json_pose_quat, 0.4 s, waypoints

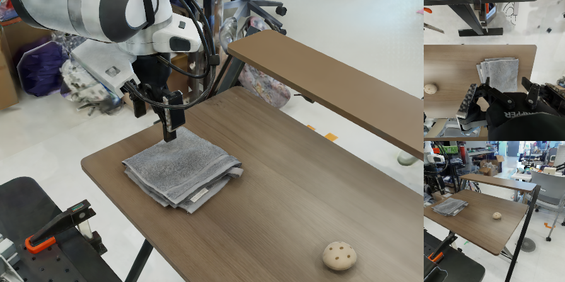R 532 217 126, 1 1 -100, -1 100 1, 88. Camera 189 -354 629, 50 60 -63, 77 -64 0
{"arm": {"position": [0.532, 0.217, 0.126], "rotation": [0.003, -0.004, 1.000, 0.003], "gripper": 0.088}}

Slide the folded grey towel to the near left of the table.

{"arm": {"position": [0.514, 0.206, 0.161], "rotation": [0.001, 0.004, 1.000, 0.001], "gripper": 0.089}}
